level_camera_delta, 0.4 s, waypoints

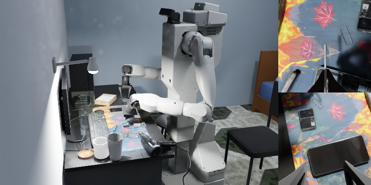R -109 755 1990, -2 87 -50, -100 0 4, 55. L -95 830 1744, -33 84 43, 91 17 38, 4. Camera 879, 0 34 94, 100 0 0

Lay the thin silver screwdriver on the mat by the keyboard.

R500500500500500500501 L414495559501503501496
